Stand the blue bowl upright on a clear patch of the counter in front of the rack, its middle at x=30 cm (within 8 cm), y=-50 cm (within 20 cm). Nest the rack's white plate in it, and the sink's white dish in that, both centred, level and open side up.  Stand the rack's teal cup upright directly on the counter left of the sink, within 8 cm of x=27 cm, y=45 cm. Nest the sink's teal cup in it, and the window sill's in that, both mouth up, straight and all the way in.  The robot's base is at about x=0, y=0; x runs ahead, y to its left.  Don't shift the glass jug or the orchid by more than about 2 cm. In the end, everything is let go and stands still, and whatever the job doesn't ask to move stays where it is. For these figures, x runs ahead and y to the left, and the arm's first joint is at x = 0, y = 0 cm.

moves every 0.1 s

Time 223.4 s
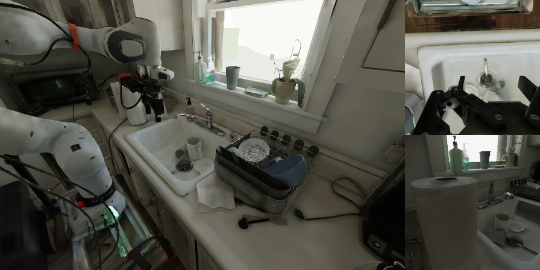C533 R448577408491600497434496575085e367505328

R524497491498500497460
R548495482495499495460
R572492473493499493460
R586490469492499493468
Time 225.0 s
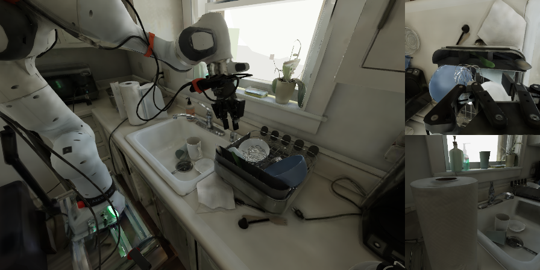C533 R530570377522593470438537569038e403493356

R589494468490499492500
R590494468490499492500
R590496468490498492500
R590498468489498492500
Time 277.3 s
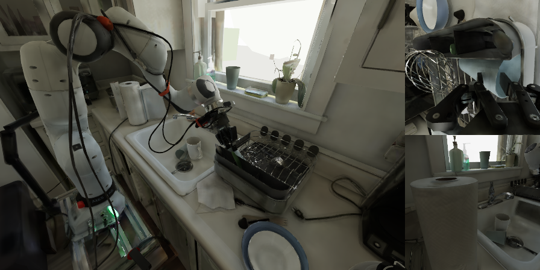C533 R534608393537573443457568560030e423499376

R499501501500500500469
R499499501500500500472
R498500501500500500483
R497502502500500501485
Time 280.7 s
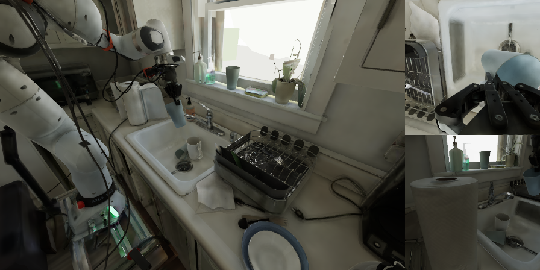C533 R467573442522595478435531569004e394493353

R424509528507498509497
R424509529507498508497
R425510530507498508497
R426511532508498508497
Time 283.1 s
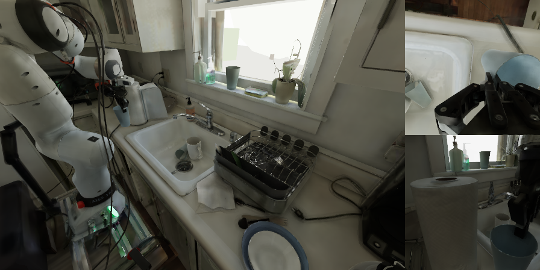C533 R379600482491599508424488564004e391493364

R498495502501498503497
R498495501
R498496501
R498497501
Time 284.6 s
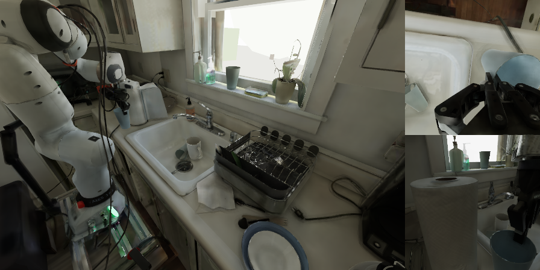C533 R378605482488599509424485563004e392494366

R500520501
R499517501
R499516500
R499516500
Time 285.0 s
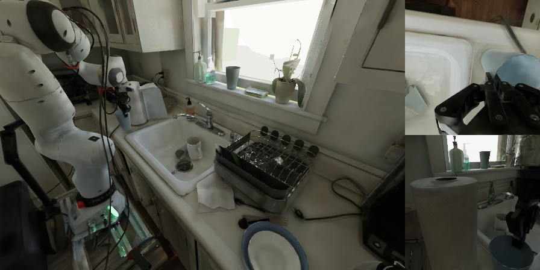C533 R379608483488599509424485563004e393494369

R499516500
R499515500
R499512500
R499510500
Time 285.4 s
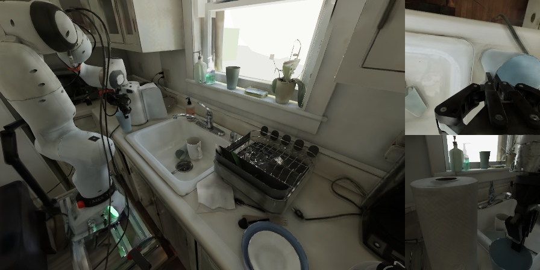C533 R379611483488599509424485564004e393494370

R499508500
R498507500
R499506499501499499522
R499506499501500499522
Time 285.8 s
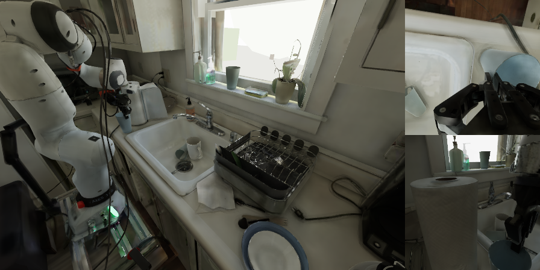C533 R379611483488599509424485563006e393494370

R499506499501500499519
R499504499501500499509
R500503499
hold
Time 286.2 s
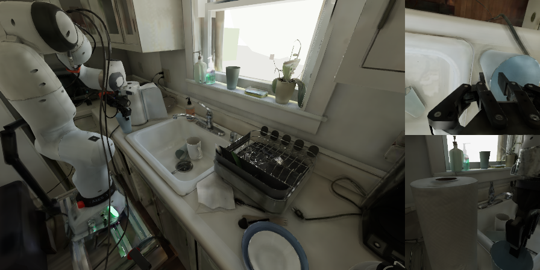C533 R378613482488599510424485563026e393494370

hold
R502499501
R502499501
R502499500
R502499500
R502499500
R502499500
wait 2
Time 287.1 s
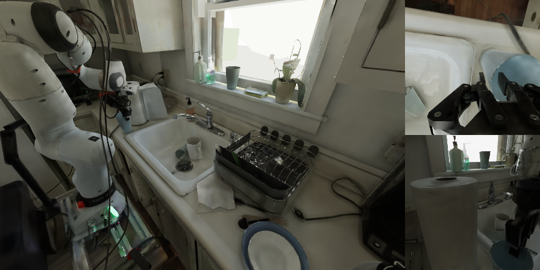C533 R378613482489599510424485563026e393494370

hold
hold
hold
R501471499
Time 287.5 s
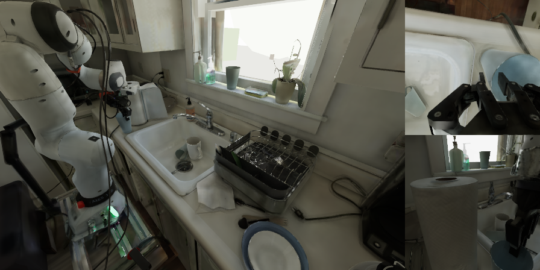C533 R378613483489599510424485563026e393494369

R503444497
R505427495499500500507
R507421492499500501507
R515448489501502502500
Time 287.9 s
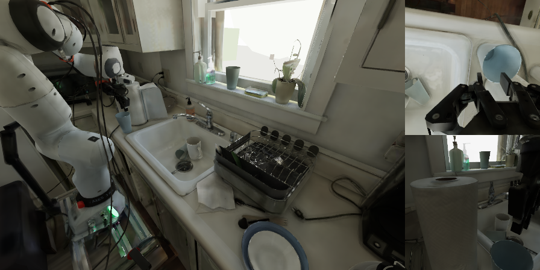C533 R380595483490599512424485563033e391493361

R523478487503504504500
R536511484505507506500
R546532481507509508500
R559545479511511510500
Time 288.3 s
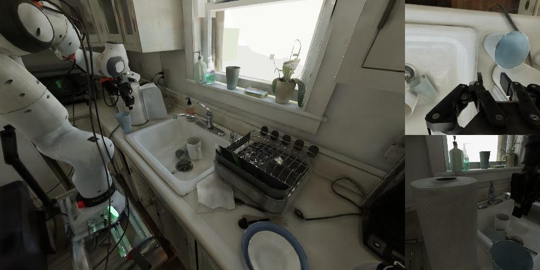C533 R389593481489598516429481568033e391493355

R566550477513513510500
R568551476514513509500
R565550476514513508500
R562550479514513508500
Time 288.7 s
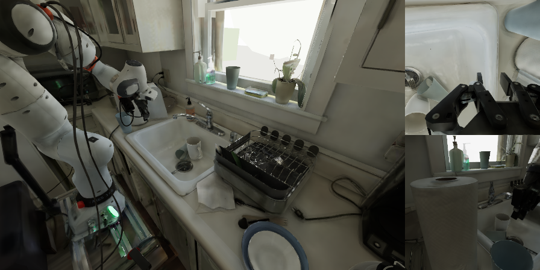C533 R413610474484593533445464575033e394493355

R560552482514512508500
R560555485513512507500
R561558487512512506500
R564559491512513505500
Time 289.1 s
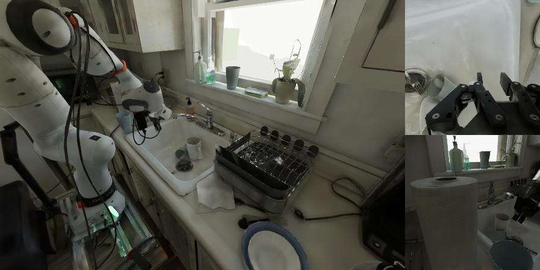C533 R431624468481585548461448576033e402493363

R567559495512513504500
R570558502511513504500
R572558508512513505500
R564555513511512505500
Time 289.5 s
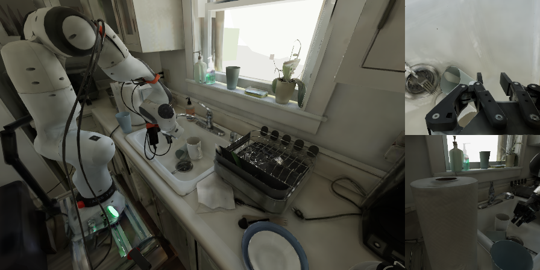C533 R448639466482577561477437574033e410497380

R555554515510512504500
R535541514506508501500
R518528512503504499500
R509515510502501498500
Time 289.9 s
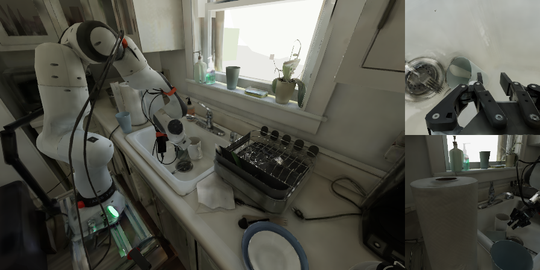C533 R456650467484573566486432572033e416503393

R506506509502500497500
R505502507502500497500
R505501505502500497500
R504502504502500497500
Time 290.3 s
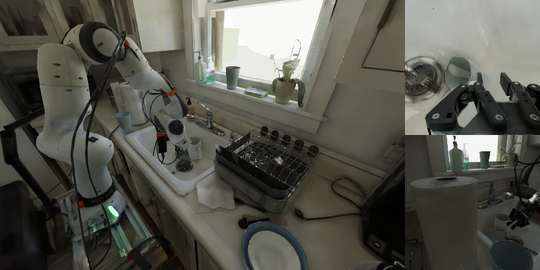C533 R457650469484573567486431572033e417504395

R504502503502500497500
R503503502
R503503501
R502503501
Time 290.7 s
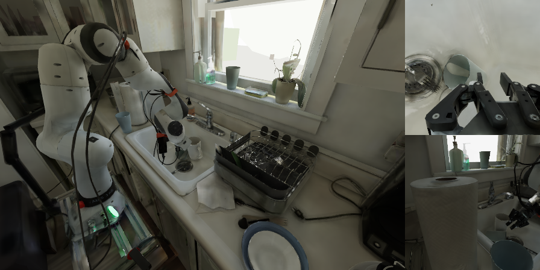C533 R457651469486572568485431570033e417504395

R502501500
hold
hold
hold
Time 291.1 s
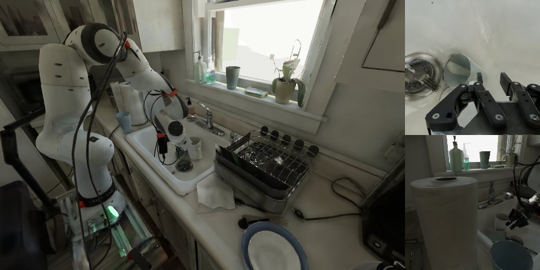C533 R458651470486572568485431571033e417505396

hold
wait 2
R499520500
R499541501502500500500
R499549504
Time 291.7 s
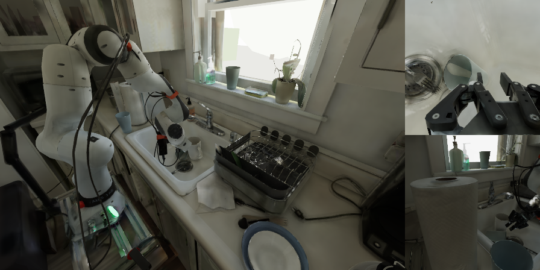C533 R457655470486571569485429569033e418507399

R500551506
R501546517
R499539528
R498527525
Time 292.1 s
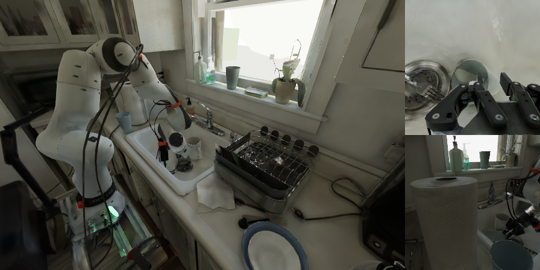C533 R457667474486571570485429569033e420515410

R498517517
R499510507
R500505502
R500502501
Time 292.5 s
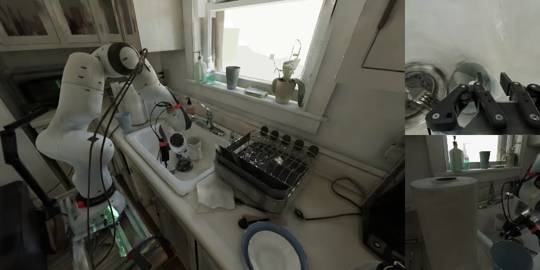C533 R457670477486571569484429569033e421518413

R499502500
R499502500
R499502500
R500502499499501500468
R502501499499501500468
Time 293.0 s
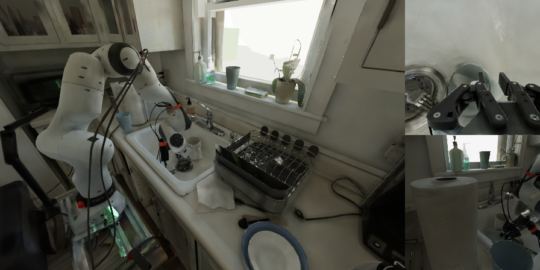C533 R456670477486571569485429569024e421518413

R502501499499501500472
R502500499499501499482
R500502497499500500488
R500503495498500500488
